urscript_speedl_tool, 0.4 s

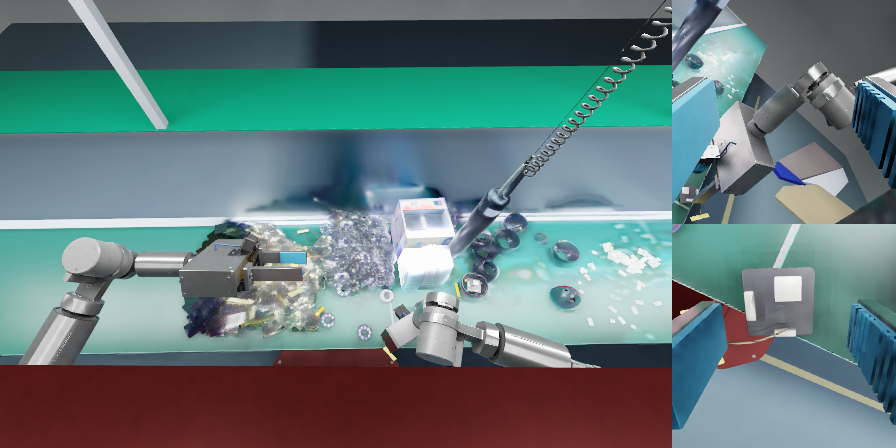R 174 771 121, 0 100 -1, 88 0 48, 55. L -66 469 187, 100 0 0, 0 -70 -71, 58. Base. Head 0 60. Camera 834, 0 87 50, 100 0 0

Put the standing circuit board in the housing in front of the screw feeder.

speedl(in_tool([0.011, 0.002, 0.055, -0.02, -0.01, -0.01]), a=5) # right
rq_move(63) # right
speedl(in_tool([0.000, 0.000, 0.000, 0.00, 0.00, 0.00]), a=5) # left
rq_move(56) # left
set_base([0.000, 0.000, 0.000])
set_head([0.00, 0.00])
